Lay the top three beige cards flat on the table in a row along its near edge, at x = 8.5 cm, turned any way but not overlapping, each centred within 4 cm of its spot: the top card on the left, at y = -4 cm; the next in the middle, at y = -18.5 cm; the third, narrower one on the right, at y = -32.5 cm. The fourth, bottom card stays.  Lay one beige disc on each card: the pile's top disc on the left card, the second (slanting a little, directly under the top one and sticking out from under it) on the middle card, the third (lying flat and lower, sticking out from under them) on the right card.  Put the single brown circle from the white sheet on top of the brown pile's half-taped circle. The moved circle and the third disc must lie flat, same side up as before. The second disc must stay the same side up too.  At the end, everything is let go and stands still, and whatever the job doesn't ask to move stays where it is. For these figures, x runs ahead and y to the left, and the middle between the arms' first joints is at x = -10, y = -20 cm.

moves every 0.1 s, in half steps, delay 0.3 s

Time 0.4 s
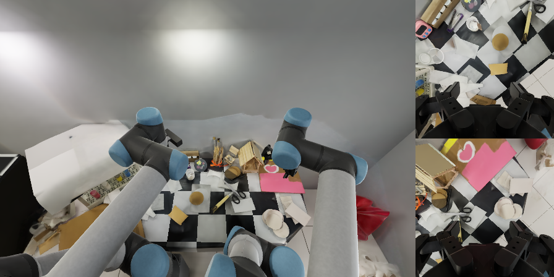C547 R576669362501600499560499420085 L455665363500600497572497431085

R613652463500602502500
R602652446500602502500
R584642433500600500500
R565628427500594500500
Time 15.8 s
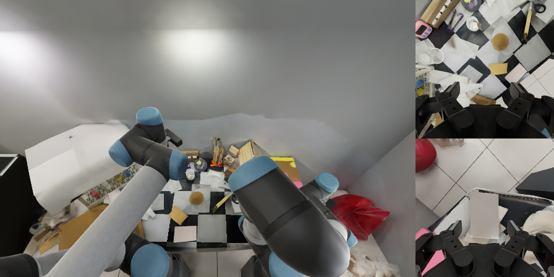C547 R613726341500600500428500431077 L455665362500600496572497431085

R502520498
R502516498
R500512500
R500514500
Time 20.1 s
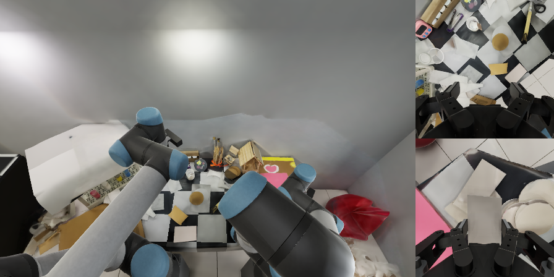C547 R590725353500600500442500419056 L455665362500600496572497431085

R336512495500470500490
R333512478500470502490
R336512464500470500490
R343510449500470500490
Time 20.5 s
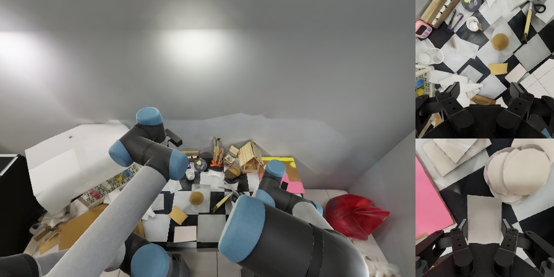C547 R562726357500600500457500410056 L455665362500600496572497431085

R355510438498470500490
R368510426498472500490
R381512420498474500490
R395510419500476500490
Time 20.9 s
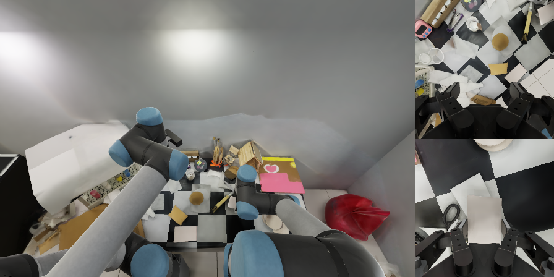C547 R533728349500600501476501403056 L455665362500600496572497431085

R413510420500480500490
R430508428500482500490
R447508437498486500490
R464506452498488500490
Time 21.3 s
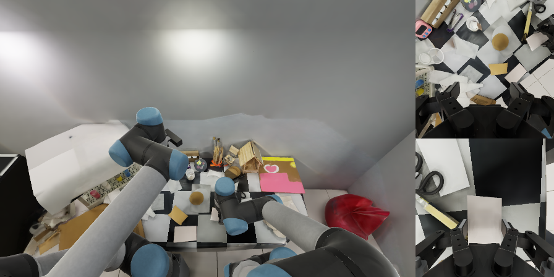C547 R514729335500600501491501400056 L455665362500600496572497431085

R480504468
R493504484
R499504494
R500504498
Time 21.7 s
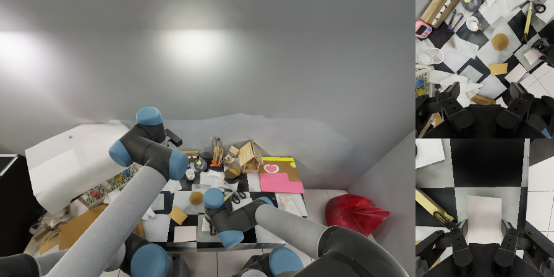C547 R506730326500600500499500400056 L455665362500600496572497431085

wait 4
R500508498
R500516498
R500520500
R500522500
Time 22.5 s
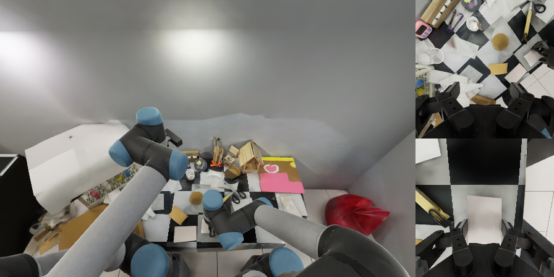C547 R506730326500600500499500400056 L455665362500600496572497431085

R500518500
R500516498
R500510500
R500508498
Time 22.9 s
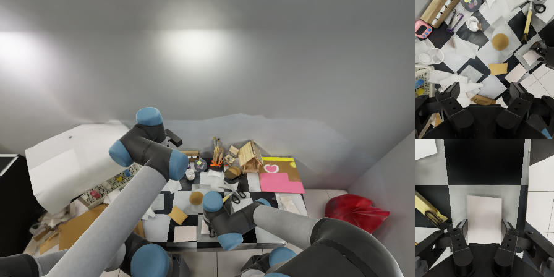C547 R506734326500600500499500400056 L455665362500600496572497431085

R500504500500500500515
R500500498500500500515
R500498500500500500515
R500498500500500500506
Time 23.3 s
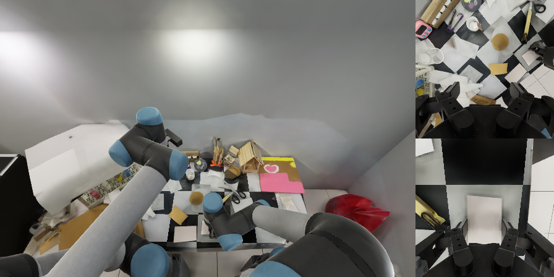C547 R506735326500600500499500400056 L455665362500600496572497431085

R500494500
R500490500
R500480500
R500472502
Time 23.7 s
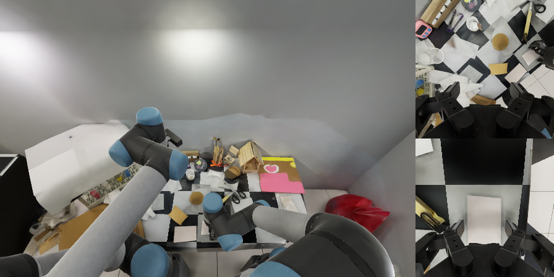C547 R506735325500600500499500400071 L455665362500600496572497431085

R497464504
R497470504
R499470504
R500468502
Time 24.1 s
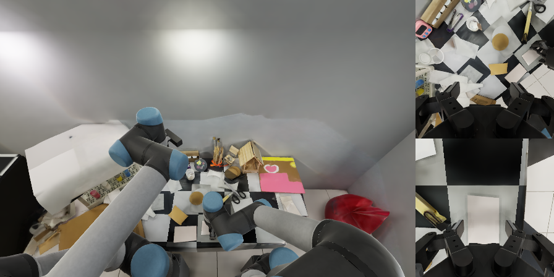C547 R506731325501600500499500400071 L455665362500600496572497431085

R500462502
R498462502
R500472502
R499484504
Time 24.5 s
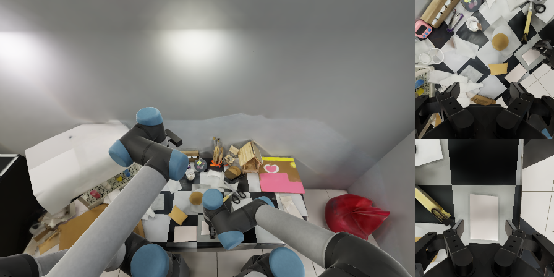C547 R506726325501600500498500400071 L455665362500600496572497431085

R500494502
R497496504
R498496502
R500496502
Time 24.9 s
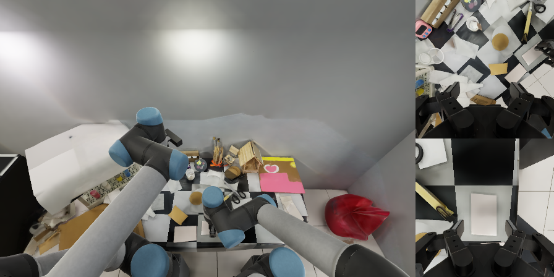C547 R506723325500600500498500400071 L455665362500600496572497431085

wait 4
R503500505
R513502519500506500500
R528502536500514500500
R544502555500524500500
R564504569500530500500
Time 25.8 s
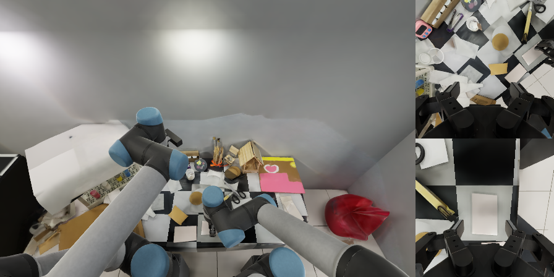C547 R506722326500600500498500400071 L455665362500600496572497431085

R583504579500536500500
R602506583500542500500
R619506582500546500500
R636508577500550500500
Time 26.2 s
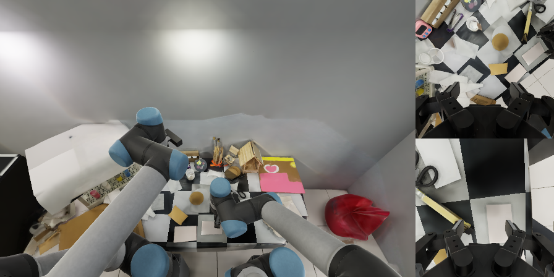C547 R517723338500600500480500402071 L455665362500600496572497431085

R650508567500552500500
R663510554500554500500
R668510536500554500500
R672510519500554502500
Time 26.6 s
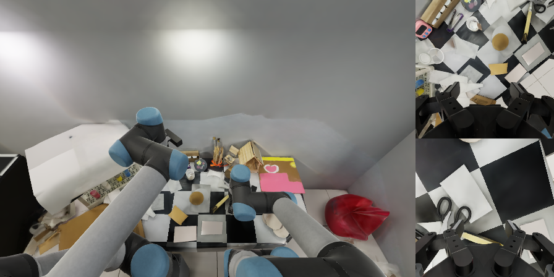C547 R540723352500600500451500413071 L455665362500600496572497431085

R669510502500552502500
R663510487500550502500
R652510472498548500500
R640508462498546500500
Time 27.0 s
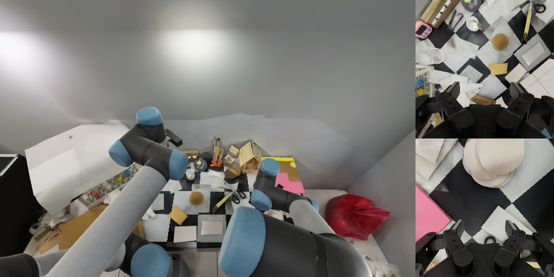C547 R571725357500600500425500434071 L455665362500600496572497431085

R622508456500540500500
R604506457500534500500
R581506459500528500500
R559504467500522500500
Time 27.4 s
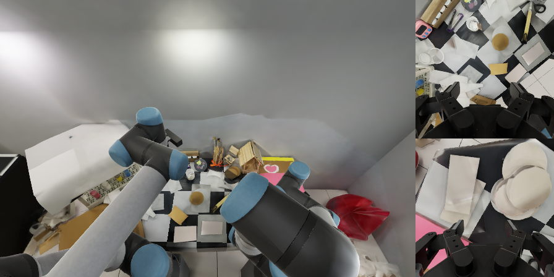C547 R597726352500600500409500458071 L455665362500600496572497431085

R537504479500514500500
R514502490
R503502496
hold
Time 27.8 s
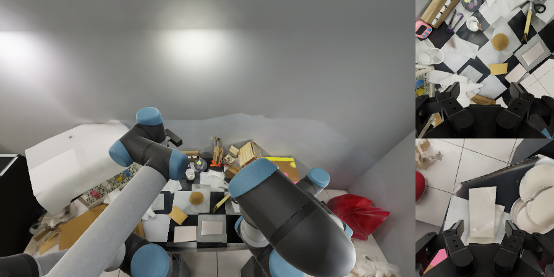C547 R609726346500600500404500472071 L455665362500600496572497431085

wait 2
R500514498500498500492
R501524496500498500492
R501534496500498500494
R499532496
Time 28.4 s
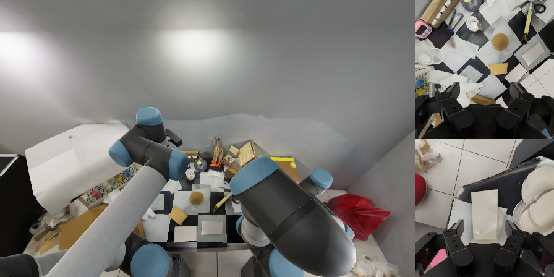C547 R610727345500600500404500473070 L455665362500600496572497431085

R499528496
R498522498
R498516498
R498512500
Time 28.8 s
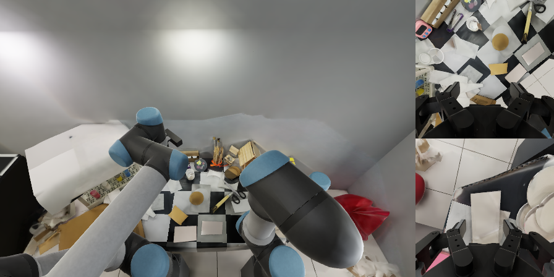C547 R610732345501600500404501472064 L455665362500600496572497431085

R496508497
R496506497
R496504497
R498502500
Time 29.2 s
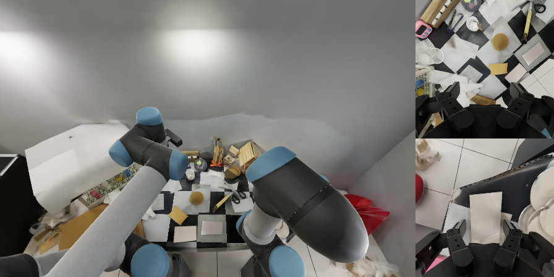C547 R610734345501600500404501472064 L455665362500600496572497431085

hold
hold
R498500500500500502474
R500498500500500502474
R500498500500500500476
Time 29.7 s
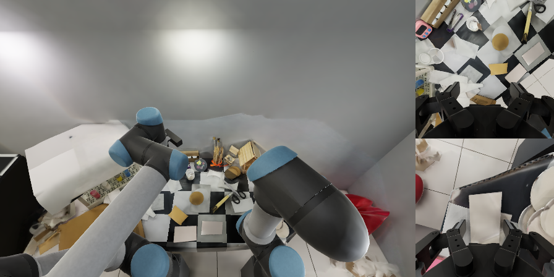C547 R610734345500600500404500472064 L455665362500600496572497431085

R502496500500500500489
R500494500500500500489
R500492500500500500489
R500482500
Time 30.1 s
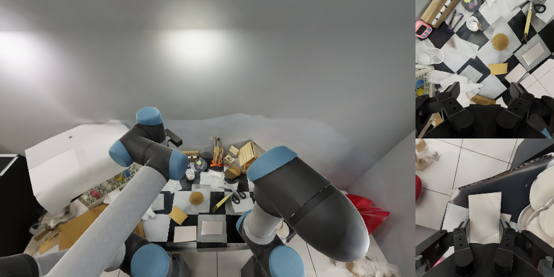C547 R610734345500600500404500472049 L455665362500600496572497431085

R502472500
R502464500
R502468500
R502468500
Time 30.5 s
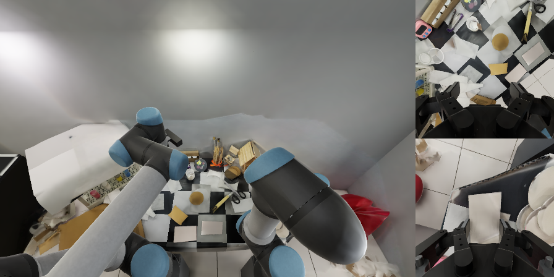C547 R610732345500600500404500472049 L455665362500600496572497431085

R502468500
R502464500
R502464500
R502472500
